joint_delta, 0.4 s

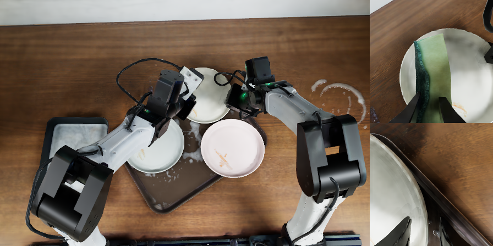R joints 9 114 70 -24 -15 33, 423 -135 24, 31 32 -90, -27 -87 -41, 30. L joints -30 105 63 1 1 12, 427 4 103, 64 -38 -67, -60 -79 -12, 17. Camera 32 21 894, 35 -1 -93, -3 -100 0

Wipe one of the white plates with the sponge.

R500500500500500500499 L494522499529507507483
